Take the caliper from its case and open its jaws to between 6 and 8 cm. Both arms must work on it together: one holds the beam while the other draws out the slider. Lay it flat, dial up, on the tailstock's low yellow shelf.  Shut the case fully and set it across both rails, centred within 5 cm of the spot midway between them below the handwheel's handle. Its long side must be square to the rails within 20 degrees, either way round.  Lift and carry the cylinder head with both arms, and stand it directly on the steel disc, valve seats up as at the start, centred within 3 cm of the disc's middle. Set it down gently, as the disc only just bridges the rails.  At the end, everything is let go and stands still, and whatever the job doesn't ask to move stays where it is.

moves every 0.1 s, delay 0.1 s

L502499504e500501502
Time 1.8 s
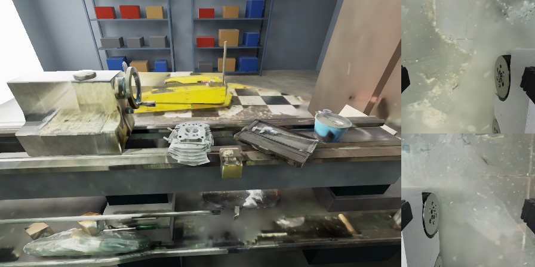C533 R608744243501597526600499501082e611630148 L397745241501597523600499498082e391630150 E500533

R499501497 L508499511501501498500e499504506
R499501497 L516495525502502496500e499508513
L525491538503502495500e499512521
L533486550504503494500e499515529
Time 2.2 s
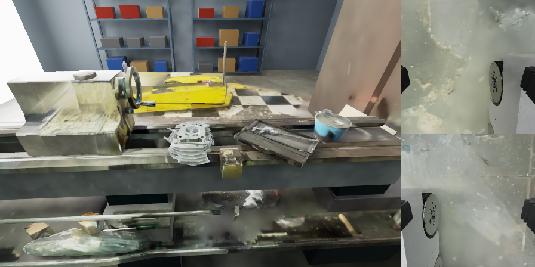C533 R608744242501597526600499501082e611630148 L402743249506597525600495497082e391632155 E500533

L540479560505505492500e499517536
L547471568507506490500e499517543
L553463573507508490500e499517550
L559454576507510490500e499516558
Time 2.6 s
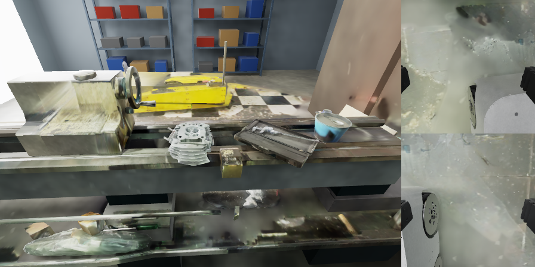C533 R609745242501597526600499501082e611630148 L422732276521592532598482489082e391639171 E500533

L563444576508512489500e499512564
L566435572508514489500e499508569
L567426566508516490500e499502574
L567419558509519492500e499496577
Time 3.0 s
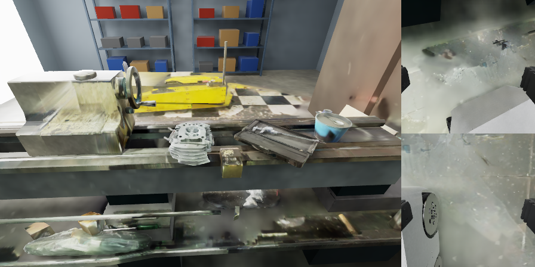C533 R609745242501597525600499501082e611630148 L450706308543583535589468468082e391643199 E500533

L566414547509521494500e499488579
L563412535508523496500e500480580
L557411524509524498500e500472580
L551412512509525500500e499464577
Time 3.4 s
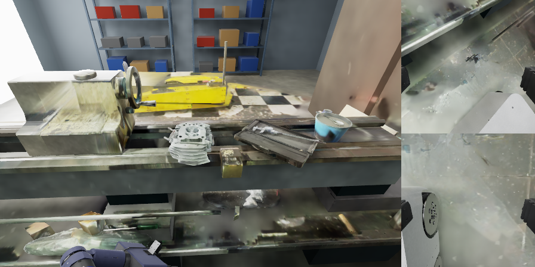C533 R609745242501597525600499501082e611630148 L479668325561574528570467436082e391637233 E500533

L543418501508525503500e500456574
L534424493509525506500e501449570
L524431485509525509500e501443564
L515439480508525511500e501437558
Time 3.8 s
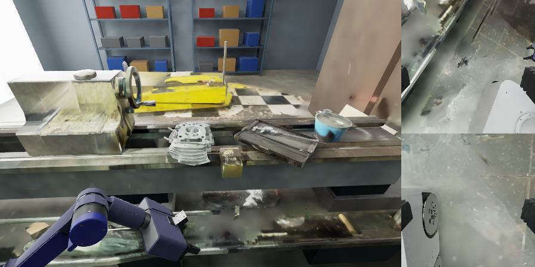C533 R609745242501597525600499501082e611630148 L497634323564576512541479411082e391618264 E500533

L506445479508523513500e501432551
L497452478507521515500e501430543
L489458478507520517500e501428535
L483463480507517517500e501429527
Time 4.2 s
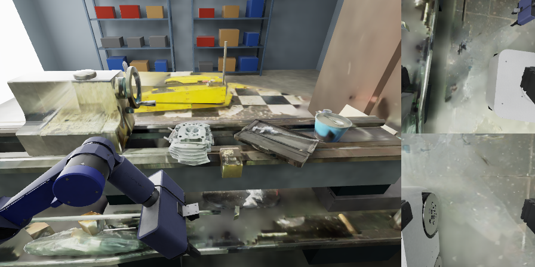C533 R609745242501597525600499501082e611630148 L499611311549587500509495401082e391589284 E500533

L477467482506515517500e500430520
L474470484505513518500e501433514
L472472486504510518500e502436508
L471473488504509516500e501441503
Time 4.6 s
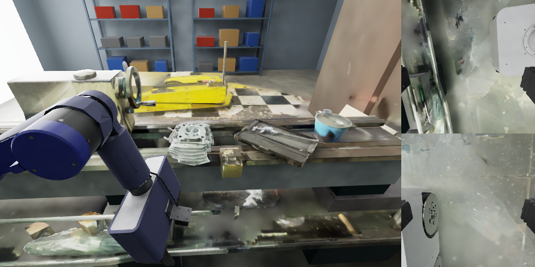C533 R609745242501597525600499501082e611630148 L488598303523597499487502401082e392560292 E500533

L471475490503507515500e500446499
L473477491502505514500e501452497
L476480493502504512500e501459495
L480483495502503510500e500466494
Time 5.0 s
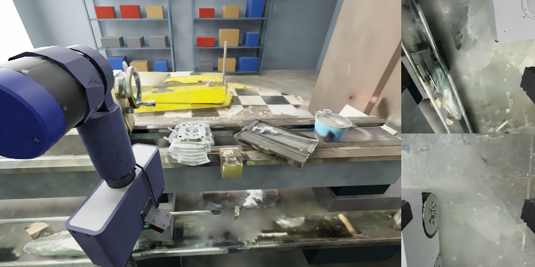C533 R609745242501597525600499501082e611630148 L476587297501600501476501403082e392538292 E500533

L484486496501502507500e500474495
L488490497500501505500e499482496
L494495499500500503500e500491498
L498498501e500497499
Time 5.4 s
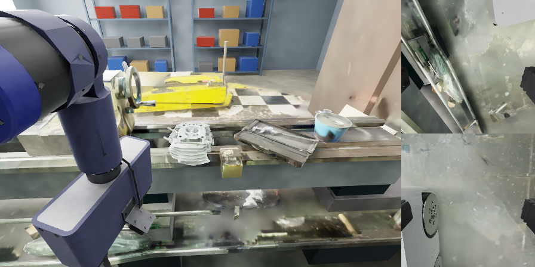C533 R609745242501597525600499501082e611630148 L470582295490599503473500404082e392527290 E500533

hold
hold
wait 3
R498499503e500501501
R492498511501499502500e501503506
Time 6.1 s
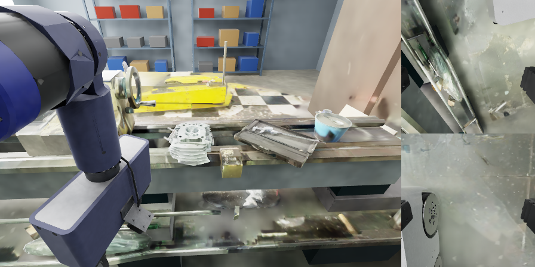C533 R608745242501597525600499501082e611630149 L470582295490599503473500404082e393526290 E500533

R484496522502497504500e503507512
R476493533503495505500e505510518
R469490542504493506500e507513525
R463485550505491507500e508515531
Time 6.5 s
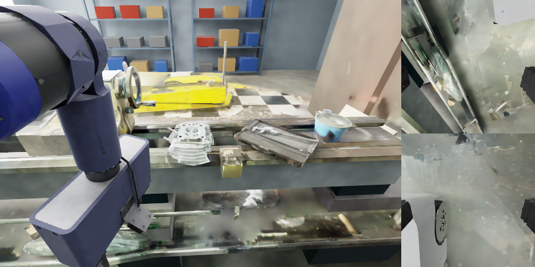C533 R600742253493596529600506506082e613633155 L470582295490599503473500404082e393526290 E500533

R458479556506490508500e509516537
R453474560506488509500e510516543
R450468562506486509500e512515550
R448460563507484508500e513512555
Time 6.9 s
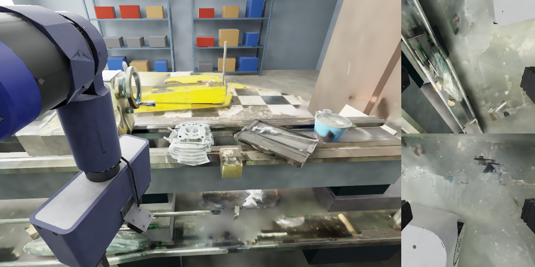C533 R580732277476591534596517524082e617639172 L470582295490599503473500404082e393526290 E500533

R448454561508482508500e514509559
R449449558508480507500e515505563
R451445552508478505500e516500567
R455441547508477504500e517494569
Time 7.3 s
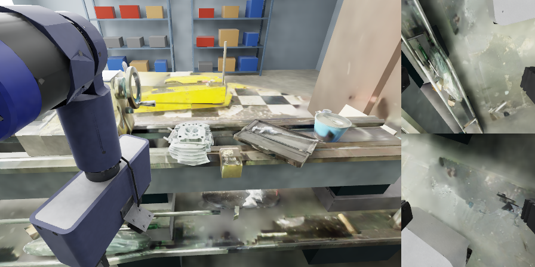C533 R555709305454582532579522557082e624642201 L470582295490599503473500404082e393526290 E500533

R460439540508477503500e518487570
R467439534508476501500e519480570
R475440528508475499500e519473569
R483440522508476497500e520466567
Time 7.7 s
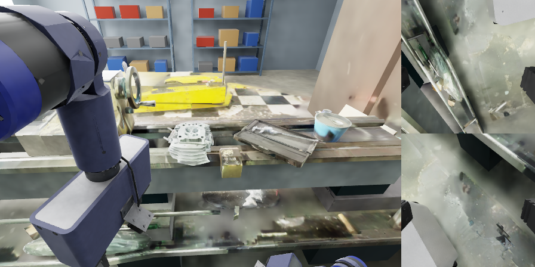C533 R541686318443578523556517581082e631635228 L470582295490599503473500404082e393526290 E500533

R491442518507476495500e520459564
R500444515507477493500e520453560
R509445512507479492500e521448554
R516447509506480491500e520443547
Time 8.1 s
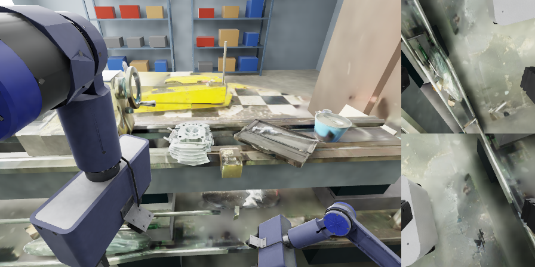C533 R538661324443582511524504597082e639617254 L470582295490599503473500404082e393526290 E500533

R523449508505481490500e519440542
R528449508504483490500e518437535
R533450506503485489500e518436528
R537450505503486489500e518436520
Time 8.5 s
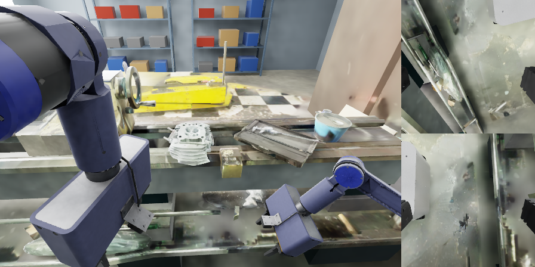C533 R548639326454589501496497600082e648591270 L470582295490599503473500404082e393526290 E500533

R538449503503488490500e518437513
R539450501502490490500e517440506
R539451500501492491500e515443501
R538453498501494492500e516447496
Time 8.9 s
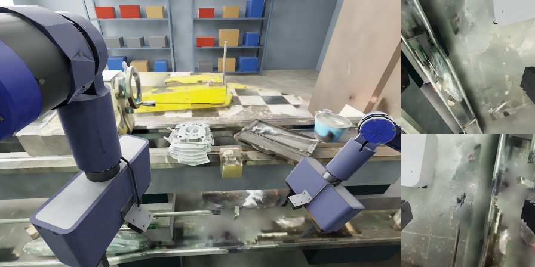C533 R565618326469595497478496597082e655565275 L470582295490599503473500404082e393526290 E500533

R536455496501495493500e515451492
R533457495501495495500e513456490
R531462493500496495500e512462488
R527466493500497496500e509466488
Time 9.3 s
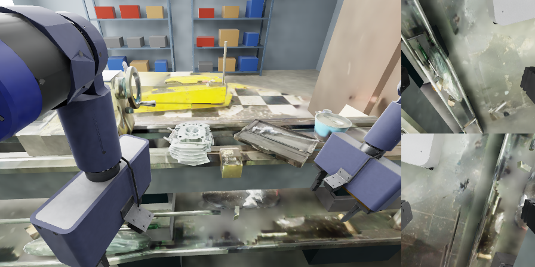C533 R580599324478598495469498595082e661545272 L470582295490599503473500404082e393526290 E500533

R522470493500498497500e508472488
R519475493500499497500e507478489
R515480494e505483491
R511486496500499499500e504488493
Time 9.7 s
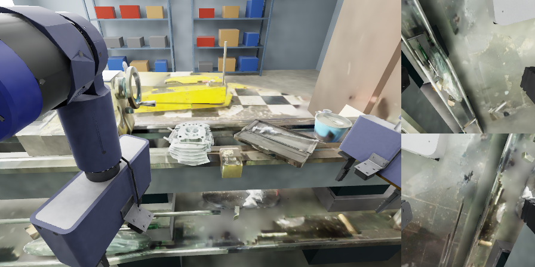C533 R589587321483598495467499594082e664534268 L470582295490599503473500404082e393526290 E500533

R506492498e502493497
R502498499e500498499
hold
hold
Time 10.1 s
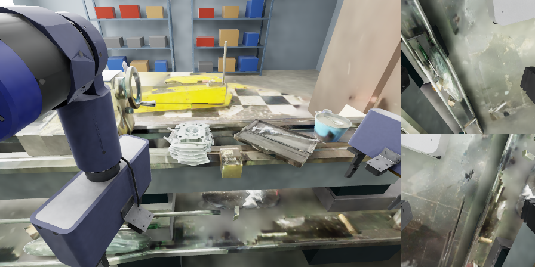C533 R592584320484599494466500594082e665531266 L470582295490599503473500404082e393526290 E500533

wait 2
B505498499
B509496498
B514494496
B517492496
B518491495
B518491495
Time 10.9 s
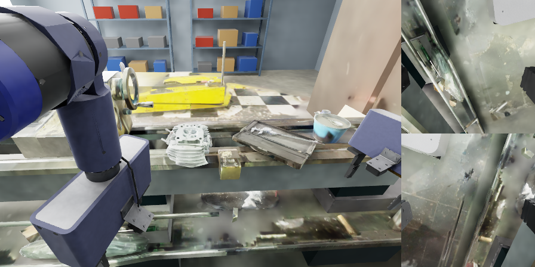C533 R592584320484599494466500594082e665531266 L470582295490599503473500404082e393526290 E500533

B518491495
B517492495
B517492495
B517492494
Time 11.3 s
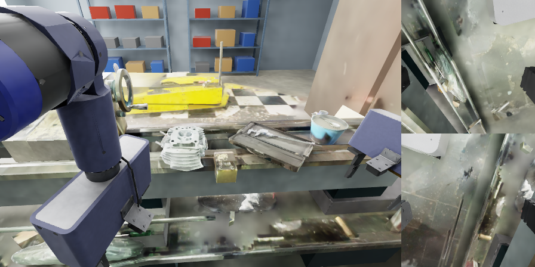C533 R592584320484599494466500594082e665531266 L470582295490599503473500404082e393526290 E500533

B518492494
B518491495
B518491495
B518491495
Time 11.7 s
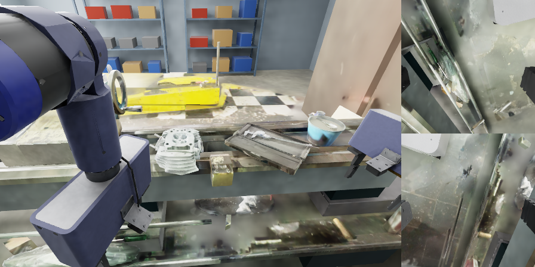C533 R592584320484599494466500594082e665531266 L470582295490599503473500404082e392526290 E500533

B518492495
B518492494
B517492495
B517492495
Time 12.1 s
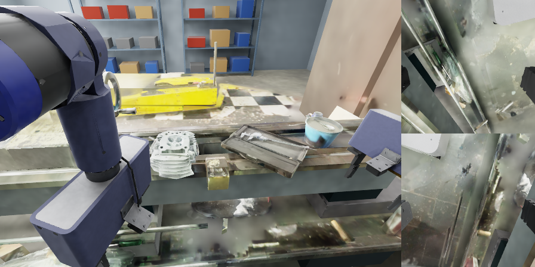C533 R592584320484599494466500594082e665531266 L470582295490599503473500404082e392526290 E500533

B517492494
B518492494
B518492495
B518491495
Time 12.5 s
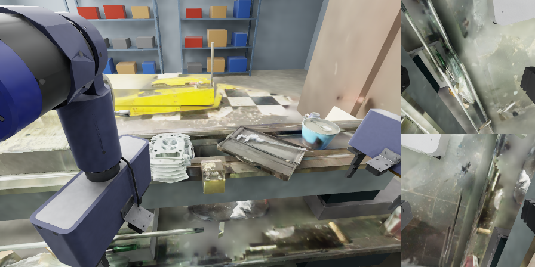C533 R592584320484599494466500594082e665531266 L470582295490599503473500404082e393526290 E500533

B518491495
B518491495
B518492494
B517492494
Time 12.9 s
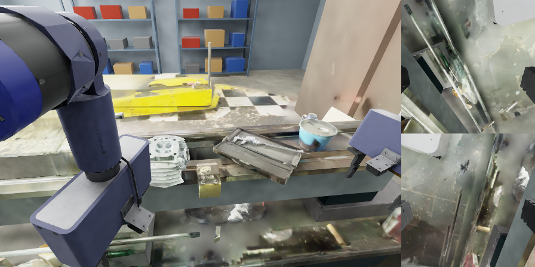C533 R592584320484599494466500594082e665531266 L470582295490599503473500404082e392526290 E500533

B517492495
B517492495
B518492495
B518492495
